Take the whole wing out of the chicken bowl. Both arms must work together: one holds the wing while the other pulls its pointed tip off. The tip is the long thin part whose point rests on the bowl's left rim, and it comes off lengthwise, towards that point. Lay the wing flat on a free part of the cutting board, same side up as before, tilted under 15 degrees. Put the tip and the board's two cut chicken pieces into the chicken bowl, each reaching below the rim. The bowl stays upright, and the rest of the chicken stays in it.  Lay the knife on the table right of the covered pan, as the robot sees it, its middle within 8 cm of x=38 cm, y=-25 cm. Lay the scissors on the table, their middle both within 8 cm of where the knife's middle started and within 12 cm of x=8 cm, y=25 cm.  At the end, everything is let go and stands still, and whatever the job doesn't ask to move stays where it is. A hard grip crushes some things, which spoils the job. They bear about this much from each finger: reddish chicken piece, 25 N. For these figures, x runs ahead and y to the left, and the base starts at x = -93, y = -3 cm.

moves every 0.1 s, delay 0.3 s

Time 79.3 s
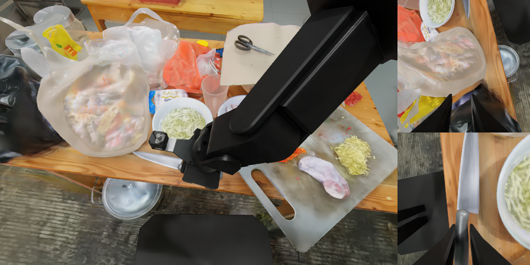C560 R494601284463593508520499598018e551502313 L420562294542585533463549421024e366510215

R503501499
hold
hold
hold
hold
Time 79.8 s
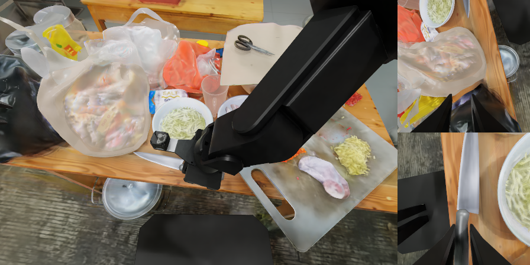C560 R495600283464593508520500598018e552502313 L420562294542585533463549421024e366510215

hold
R501487497
R502473494
R513473496502500502490
R525483497501501502490
R536496496499502500490
R540501500500502499490
R541504499500503498490
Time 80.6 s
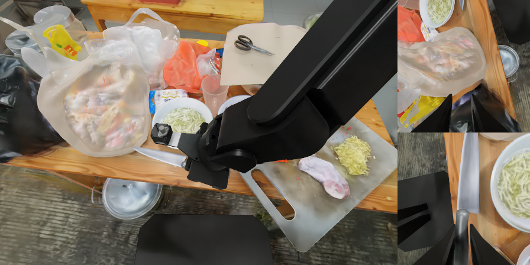C560 R498592282463593508522500598018e557495312 L420562294542585533463549421024e366510215

R541503500501503498490
R540503499500502498490
R541504500499503498490
R540504501500503499490
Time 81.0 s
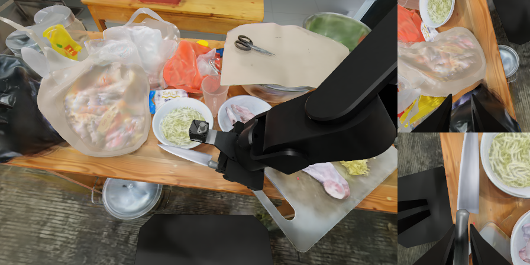C560 R512591282463592510525500597018e571492310 L420562294542585533463549421024e366510215

R541504501500503498490
R542503500500504498490
R541503502500504498490
R541504500499504498490
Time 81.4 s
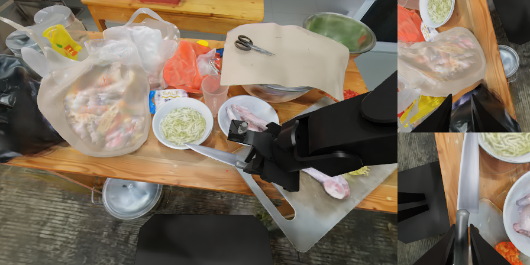C560 R527591281463592511528500596018e583489305 L420562294542585533463549421024e366510215

R540503504501504498490
R542504505501504498490
R542504506501504498490
R544506509502506498490e535492469
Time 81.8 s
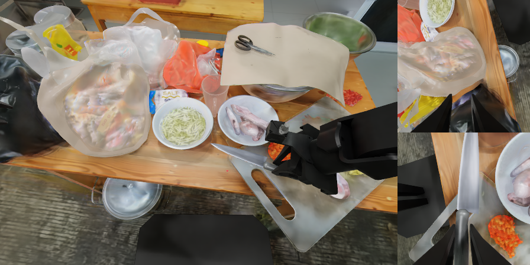C560 R541591280463592511531501595018e596484297 L420562294542585533463549421024e366510215

R544505509502505498490e535494467
R545506508501506498490
R545505510502505497490
R545505510501504497490
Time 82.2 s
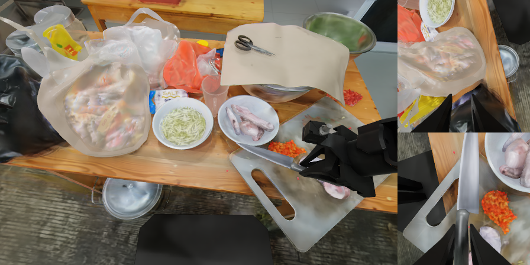C560 R555591280462592511533502594018e608479287 L420562294542585533463549421024e366510215

R545505510501504497490
R547505512502505497490e518496472
R546505511502505497490e518498472
R546505515503506497490
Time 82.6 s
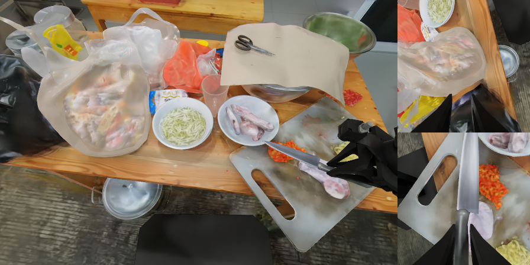C560 R569591280463592512537503593018e617475275 L420562294542585533463549421024e366510215

R546505514501504497490
R547505515501504497490
R548505516502504496490
R547505517501504496490e508503489
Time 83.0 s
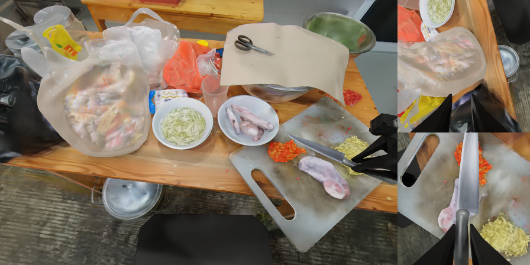C560 R583591283463592514541502591018e622473266 L420562294542585533463549421024e366510215

R547505517501504497490e508505490
R547504522503505497490
R547504520501504496490
R545504522501504496490
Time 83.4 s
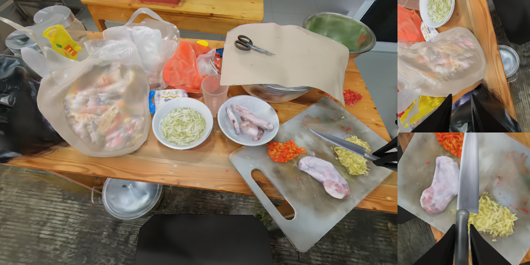C560 R597592287463592515544503590018e623473263 L420562294542585533463549421024e366510215

R545506522501504496490
R542506523501503497490e505513504
R540504526501503497490e505514505
R540504529502503497490
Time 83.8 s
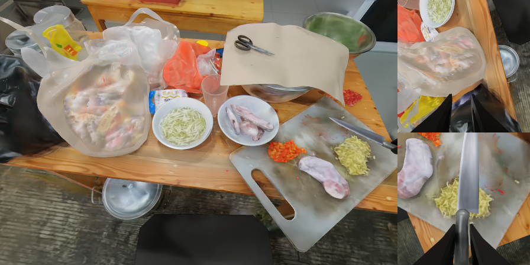C560 R611592294465592518548502588018e625475263 L420562294542585533463549421024e366510215

R540504529502503497490
R539504528501503497490
R540503528501503496490
R538503531501503496490
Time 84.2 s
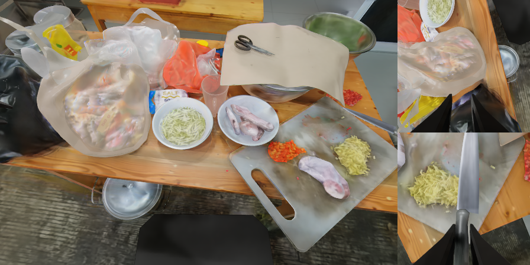C560 R623593302465592518551502586018e626480266 L420562294542585533463549421024e366510215

R536503534501503496490
R532504538502501495490e491523525
R529503541502500495490e489525527
R522504542502501496490
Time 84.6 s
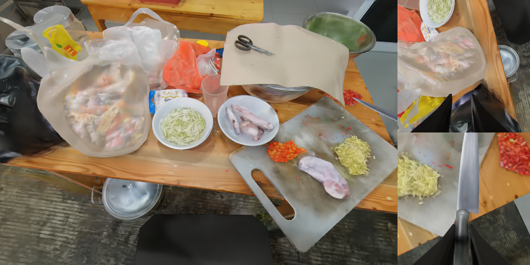C560 R634596310465592519555503583018e626487272 L420562294542585533463549421024e366510215

R520506543501500495490
R511507545502499496490
R508509546502499495490
R504504530501498496490
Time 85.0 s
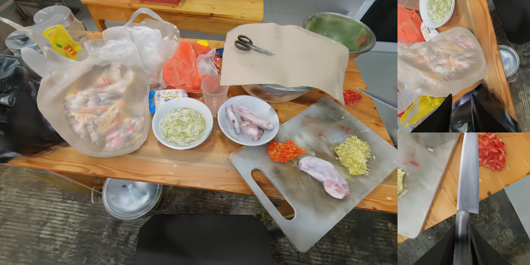C560 R642599322466592520558503582018e622497282 L420562294542585533463549421024e366510215

R503504528502498496490
R500503528
R499508529501498497490
R499504523501498497490
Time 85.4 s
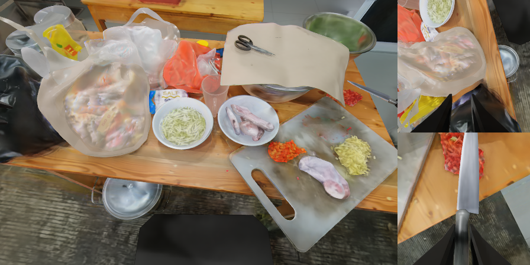C560 R644602334468592520558502582018e615508292 L419562294542585533463549421024e366510215

R500501521502499497490
R498497519
R499502512500497497490
R502507509501497496490 L500502503
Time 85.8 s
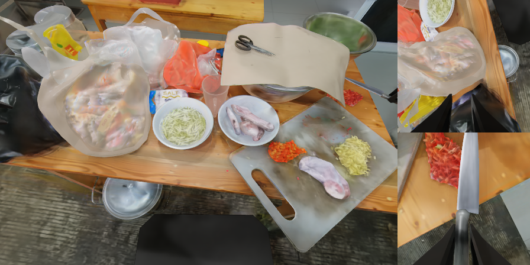C560 R644604341468592521558502581018e612517296 L420562294542585533463549421024e366510215

R500506506499498497490 L500506501
R498506504 L500505500
R499507509500498498490 L500503502
R500504508500498497490 L499504502
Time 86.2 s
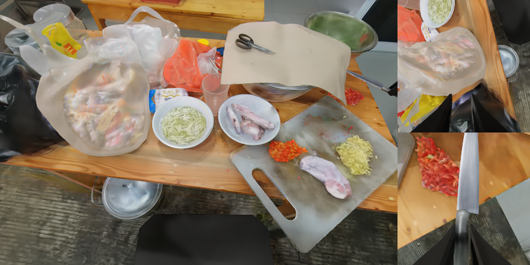C560 R645600344468592523558500581018e611517297 L421560294542585533463549421024e367509216

R501509507500498497490 L499506503
R498504509499498498490 L499506499
R499509509500498497490 L500504503
R500508511501498496490 L500508502
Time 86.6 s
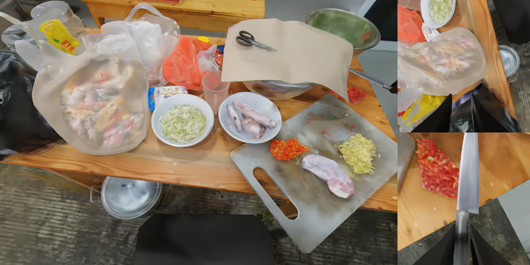C560 R642593342467592523559501581018e607511295 L417551293542585532463548421024e363504215

R498512506 L500509501
R498505510500498498490 L500507501
R498506509500498498490 L499505503
R500511508500498496490 L499507502
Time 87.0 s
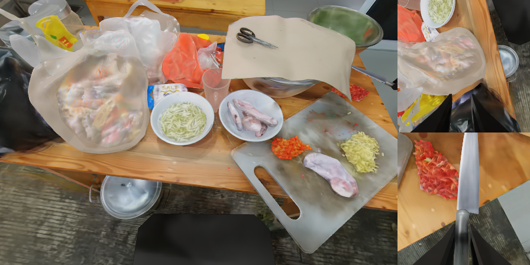C560 R643596345467592522558501581018e608517297 L419554293542585532463548421024e365510215

R499510506500498497490 L500507502
R498509506500498498490 L500507501
R497507504 L500505500
R498506505499498497490 L500504502
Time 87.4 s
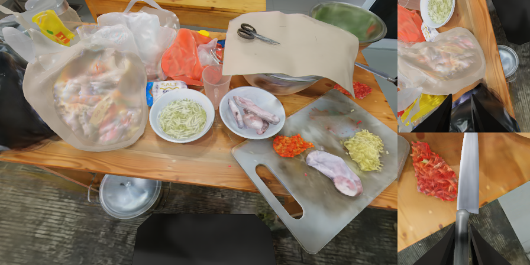C560 R645593347468592523559501581018e609517299 L420551295542585533463549421024e366509217

R498506505500498497490 L500506501
R498504504500498497490 L500504500
R496502503 L499503500
R496500503 L499503500
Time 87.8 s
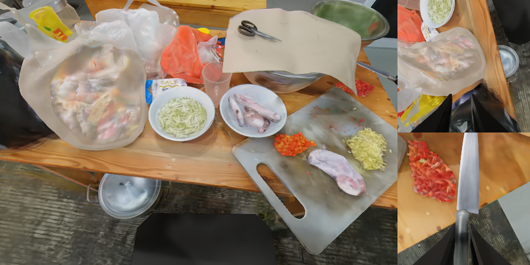C560 R648592345468592523558500582018e612516296 L424549290542585533464549421024e371509212

R497499504 L500503500
R497499504 L499503500
R497499504 L500503499
R497500503 L500503500
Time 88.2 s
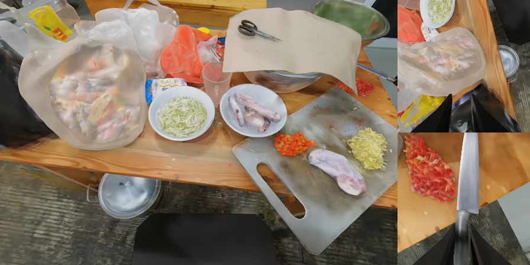C560 R648593345469592522558500582018e612516296 L424549290542585533464549421024e371509212

L500502500
hold
hold
L500502500
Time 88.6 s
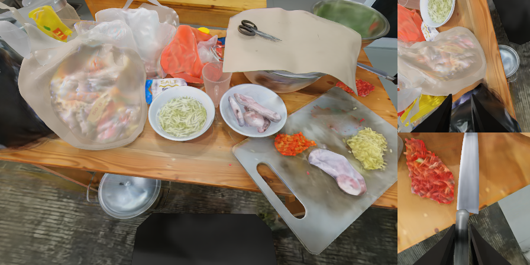C560 R647592346469593522557499582018e611516297 L424549291541585534464549421024e371509212

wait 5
R492503509501497499490e493506505
R483505518502494498490e487507508
R478506523503493498490
R483503519503494498490
R492506509
R494505509501498499490
R496507504
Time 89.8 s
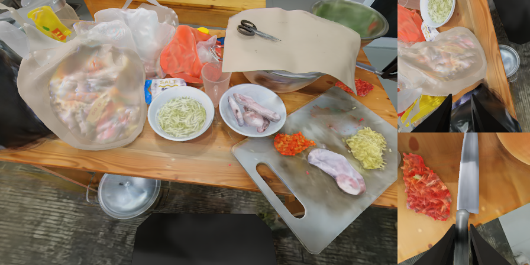C560 R641593353470593522550496586018e607516300 L424549291541585534464549421024e371509212

R499509505 L500502502
R498510504501499499490 L499500503
R498510502 L499499501
R495509503 L499498501
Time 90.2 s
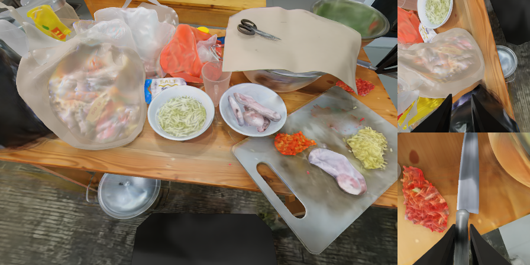C560 R638592356470593523548494588018e604516301 L424549290541585532463547420024e371509213

R495508505500499499490 L498498504
R497509502 L499499502
R498510501 L499498501
R501508502500499499490 L499498504
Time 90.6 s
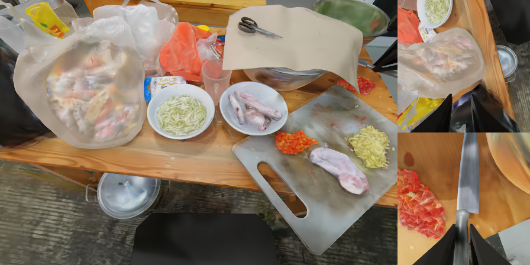C560 R636589356471592524548493587018e603513301 L423546292542585531462548421024e368507215

R502510501 L499500503
R501510500
R500509502 L500498504
R498511500 L499499502
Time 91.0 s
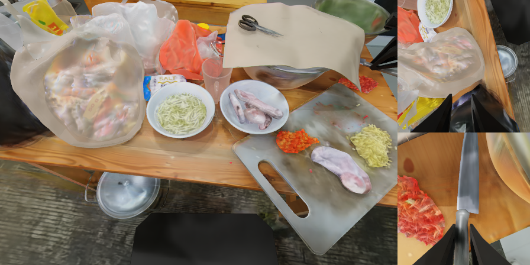C560 R634588357469592524547493588018e601513301 L423544291542586531462547420024e368507216

R498511500
R499512500 L499498504
R499510498499500500514 L499499502
R500509497499500500512 L500498501
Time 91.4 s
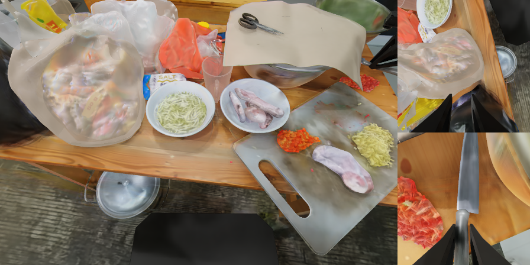C560 R629591361470592524547492588018e596517304 L419547293542585531462547420024e364510218

R501508497499500500509 L500498501
R501508496 L500498501
R500508496 L500498501
R500508496 L500498501
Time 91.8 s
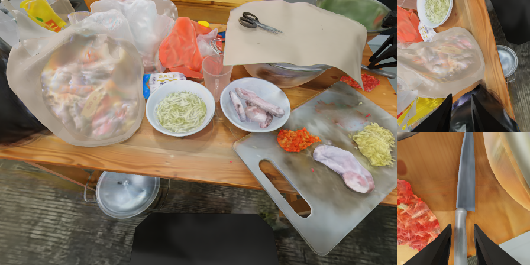C560 R629591362471592525547491588028e596517304 L418546294541585532463548420024e364510218

R500507497 L499498501
R500505498
R500502499
hold
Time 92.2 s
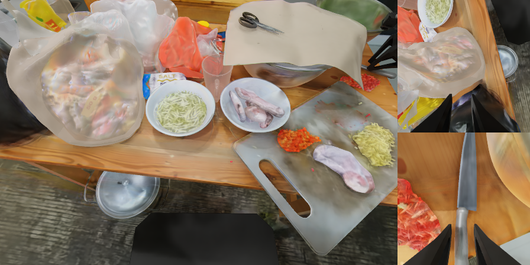C560 R629592361471592525547491588028e596517304 L419546294542585532463548421024e364510218

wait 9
R505488497
R509475494
R512460493
R514455492
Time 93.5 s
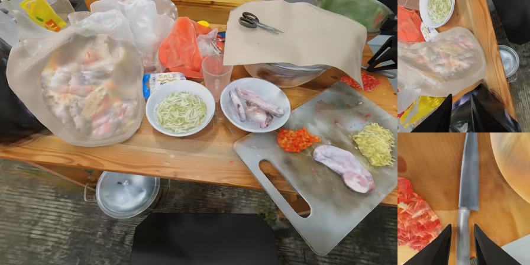C560 R629593361471593524546492588028e596516304 L418545294542585533463549421024e364510218

R504463491500501501505
R491472494499501501505
R475480499499500502507
R470486502500499502505
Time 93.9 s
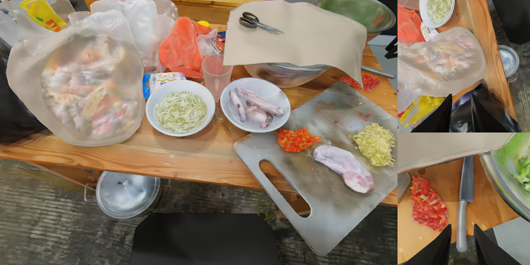C560 R630578359471593523545492589029e597504302 L418545294542585533463549421024e364510218

R463490504499498502507
R462490504499498502505
R464488505499498501507
R465487505499498501505
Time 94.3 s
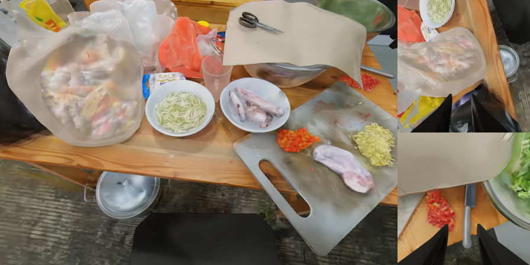C560 R622571359470593523546493589038e595493300 L418545294542585533463549421024e364510218

R466488506500498500508e487482498
R466488505500499500506e487483497
R461486506501498503507
R460487507500497502505
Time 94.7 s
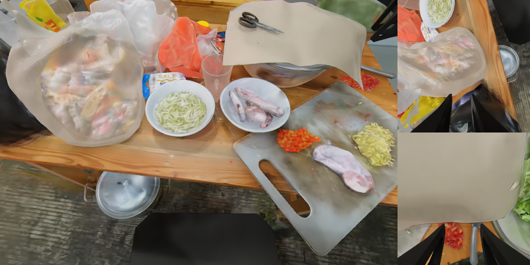C560 R609567361469593521544495589046e588485301 L418545294542585533463549421024e364510218

R462487507500498502507
R465487506500498500505
R467487506500498500507
R467487507500498500506
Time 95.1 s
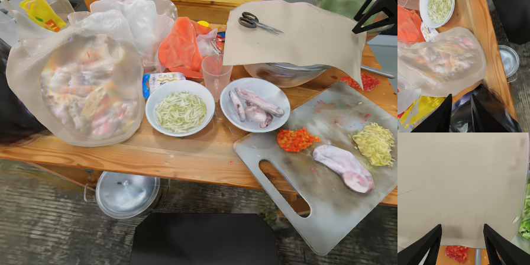C560 R594563363466592520543496590055e582480301 L418545294542585533463549421024e364510218

R467488506500498500508e487491498
R467487505500498500505e490490496
R461484508501498504507
R461485508501498502505
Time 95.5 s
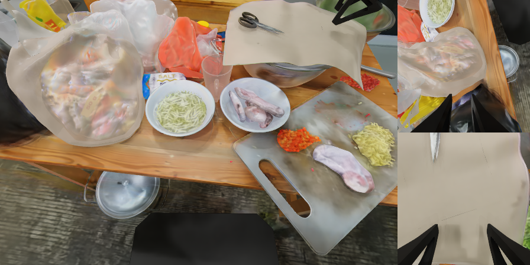C560 R582559366467593518542497591064e573477301 L418545294542585533463549421024e364510218

R461485509501498501508
R464485507501498500505e490493496
R467486508501498500507e497493496
R458483508501498505505
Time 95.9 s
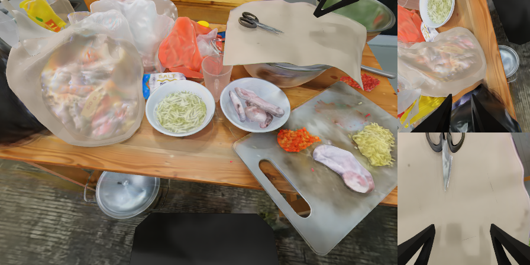C560 R568555368464592517541499591073e568474301 L418545294542585533463549421024e364510218

R464484508502498502508
R464485509502497501505e495497498
R475486508502498501500e508498497
R477492509503499505500
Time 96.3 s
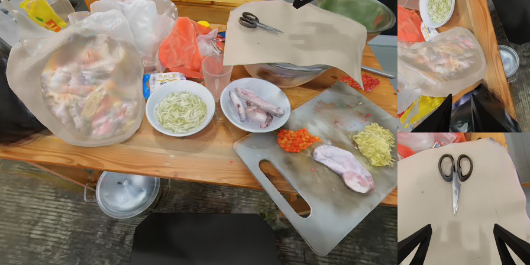C560 R555551370464592515540501592081e564473301 L418545294542585533463549421024e364510218

R488502509502501503500
R486506508
R488504506e515508502
R487504505e519508501
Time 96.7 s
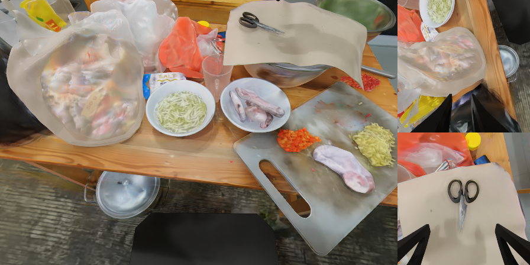C560 R544548371464592514537500593084e562472301 L418545294542585533463549421024e364510218

R488503504501500507500
R502508503
R501507503
R499505504e520509501
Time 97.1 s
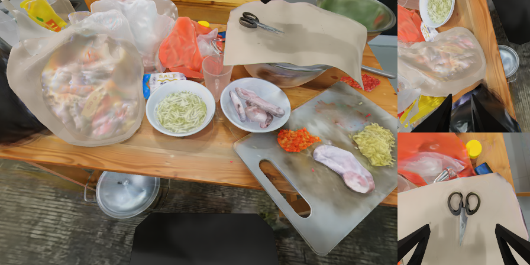C560 R539550373464592515536499593084e564474302 L418545294542585533463549421024e364510218

R498505504e523511501
R496504502500501506500
R502502502
R501499502
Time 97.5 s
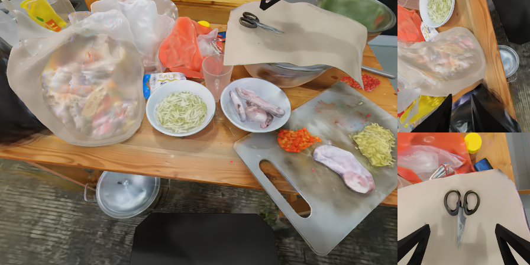C560 R539554374465592515536499593084e566476302 L418545294542585533463549421024e364510218

R501499502
R502499502
R502499502
R502499502
R503500502
R503501501
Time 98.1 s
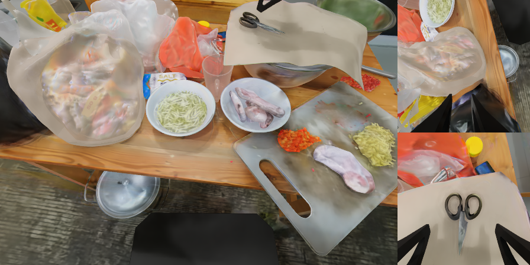C560 R538555374463592515537500593084e569478303 L418545294542585533463549421024e364510218

hold
hold
hold
hold
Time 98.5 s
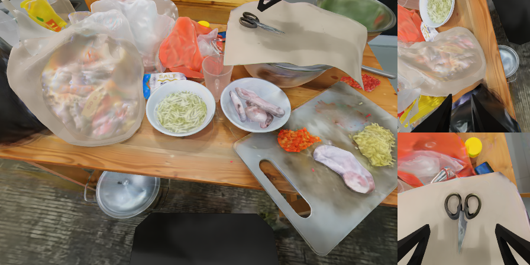C560 R538554374462591515537500593084e570478303 L418545294542585533463549421024e364510218

hold
R496511502500499500500
R492520504500497500500
R488528505
R485528506500498499500e496524510
R482520505e496518508
R481513504
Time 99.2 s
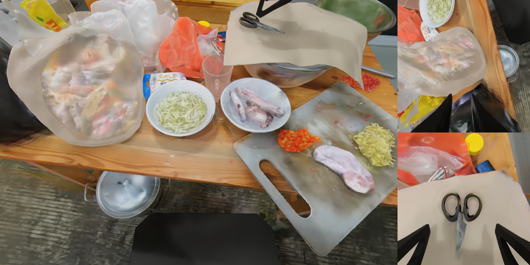C560 R539560375462591514536501593084e570481305 L418545294542585533463549421024e364510218

R489509505
R488508504
R489506502501499500494
R491503500501499500494
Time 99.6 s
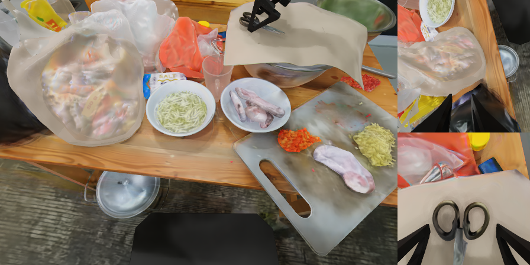C560 R536568376462592513535501594084e570488307 L418545294542585533463549421024e364510218

R492500500501498500488
R493499499500498500488
R493499500500499499488
R492500500500499500488
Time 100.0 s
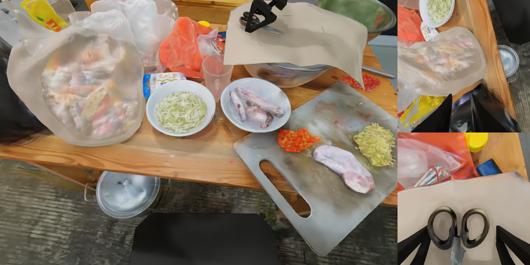C560 R535570377462591514536500593076e569490308 L418545294542585533463549421024e364510218

R493500500500498500494
R495500500500499500488
R498500501501500500494
R500500501500500500494
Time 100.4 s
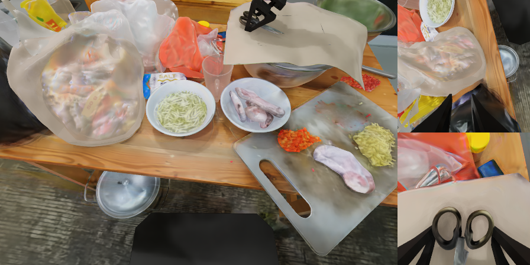C560 R534570377462592514534500594067e568490308 L418545294542585533463549421024e364510218

R501493499500500500494
R501485501501501500504
R501478501
R501475501
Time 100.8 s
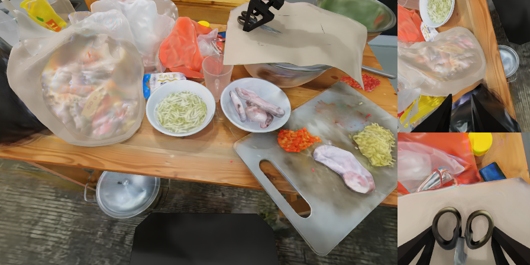C560 R533570376462591513534500594067e567489308 L418545294542585533463549421024e364510218

R501485500e509496496
R502495500e509501498
R502499499
R508504498
